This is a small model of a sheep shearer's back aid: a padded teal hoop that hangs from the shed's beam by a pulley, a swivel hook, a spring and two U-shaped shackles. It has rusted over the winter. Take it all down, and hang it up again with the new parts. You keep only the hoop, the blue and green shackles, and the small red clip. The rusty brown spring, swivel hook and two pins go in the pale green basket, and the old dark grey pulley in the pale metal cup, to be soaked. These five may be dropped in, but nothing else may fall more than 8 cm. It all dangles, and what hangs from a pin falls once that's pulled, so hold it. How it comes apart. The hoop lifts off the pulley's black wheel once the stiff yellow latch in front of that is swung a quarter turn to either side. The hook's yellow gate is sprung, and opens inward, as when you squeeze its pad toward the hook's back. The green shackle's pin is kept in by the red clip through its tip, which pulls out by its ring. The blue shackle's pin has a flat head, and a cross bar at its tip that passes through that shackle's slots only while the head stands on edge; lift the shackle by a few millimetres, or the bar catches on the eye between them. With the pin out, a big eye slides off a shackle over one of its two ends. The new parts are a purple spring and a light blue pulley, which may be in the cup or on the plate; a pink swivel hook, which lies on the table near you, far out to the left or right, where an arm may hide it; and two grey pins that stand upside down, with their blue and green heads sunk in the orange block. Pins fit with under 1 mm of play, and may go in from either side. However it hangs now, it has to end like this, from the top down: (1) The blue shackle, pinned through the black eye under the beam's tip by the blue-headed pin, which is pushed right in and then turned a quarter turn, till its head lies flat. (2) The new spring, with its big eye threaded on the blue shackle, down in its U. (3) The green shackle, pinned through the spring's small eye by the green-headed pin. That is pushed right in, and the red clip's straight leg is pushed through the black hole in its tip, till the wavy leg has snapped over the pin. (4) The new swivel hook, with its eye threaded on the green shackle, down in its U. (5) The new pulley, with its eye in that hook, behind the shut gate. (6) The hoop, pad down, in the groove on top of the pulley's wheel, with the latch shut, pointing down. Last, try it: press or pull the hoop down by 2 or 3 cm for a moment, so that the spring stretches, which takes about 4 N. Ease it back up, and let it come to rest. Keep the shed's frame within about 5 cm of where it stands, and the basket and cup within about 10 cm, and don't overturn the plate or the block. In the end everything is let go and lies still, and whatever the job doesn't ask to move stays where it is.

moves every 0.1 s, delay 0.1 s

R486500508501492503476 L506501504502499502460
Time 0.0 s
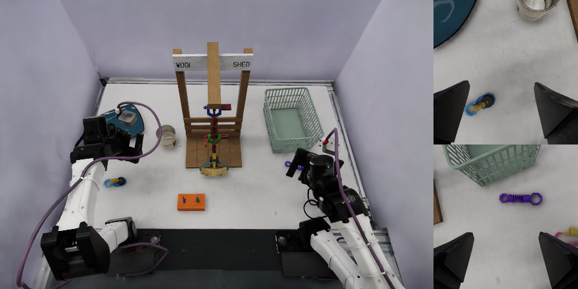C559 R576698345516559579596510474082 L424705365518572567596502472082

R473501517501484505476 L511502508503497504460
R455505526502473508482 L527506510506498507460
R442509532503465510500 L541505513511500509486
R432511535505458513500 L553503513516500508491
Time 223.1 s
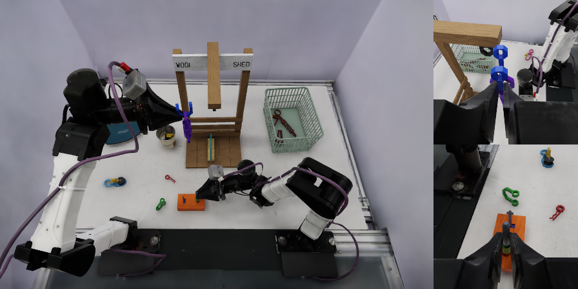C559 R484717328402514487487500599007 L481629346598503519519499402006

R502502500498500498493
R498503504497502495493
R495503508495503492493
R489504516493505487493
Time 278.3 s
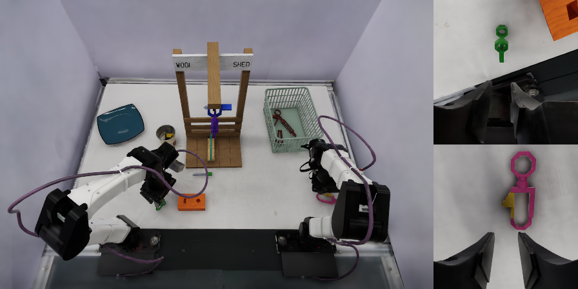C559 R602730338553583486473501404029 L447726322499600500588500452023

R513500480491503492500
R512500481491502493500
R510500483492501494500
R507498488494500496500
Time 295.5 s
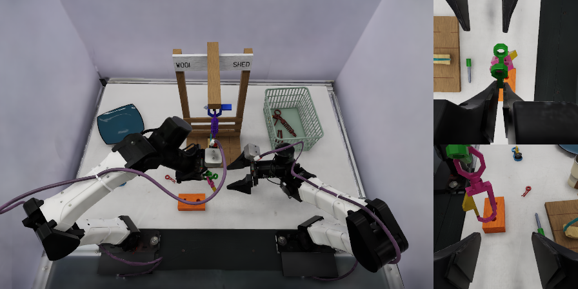C559 R510707341402519503504509600064 L491685329570571504506499400005

R474550542509504496500
R472543542512504498500
R475533536514503499500
R478527531514503500500
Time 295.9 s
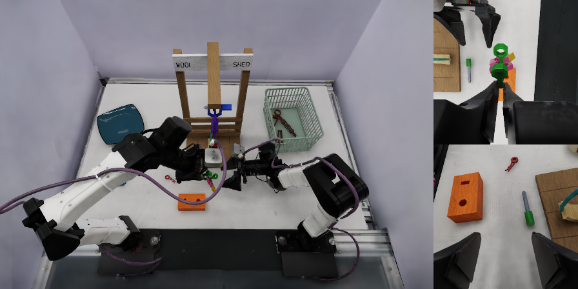C559 R504727351404527505508511599064 L491685329570571504506499400005

R483518523513502501500
R487512516512502501500
R490503510510501501500
R492497506508500502500
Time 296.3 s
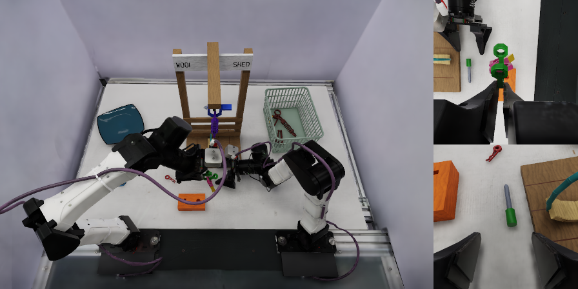C559 R501735356405528509511505599064 L491685329570571504506499400005

R493494504507500502500
R494495504506500501500
R494495504506500501500
R494496503506500501500
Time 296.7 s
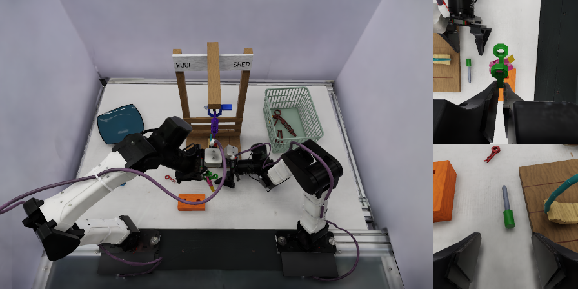C559 R501734356404528509510504599063 L491685329570571504506499400005

R495496503505500501500
R497498503504501501500
hold
R500502499
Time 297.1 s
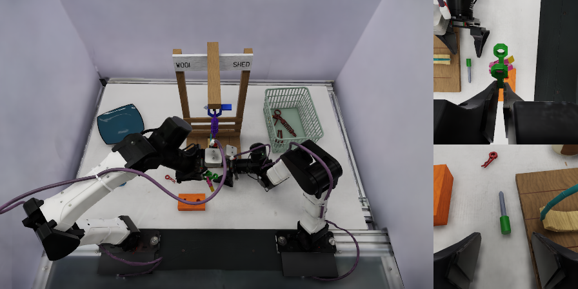C559 R499733358404525511511498599063 L491685329570571504506499400005

R501503497
R501502497
R501502497
R501502497
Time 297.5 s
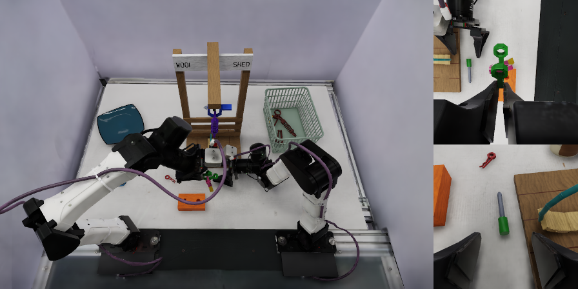C559 R499733358404525512511498599063 L491685329570571504506499400005

R501502497
R501502497
R501502497
R501502497
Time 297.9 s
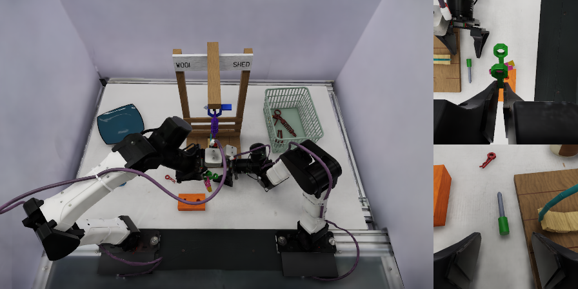C559 R499733358404525512511498599063 L491685329570571504506499400005

R501502497
R501502497
R501502497
R501502497
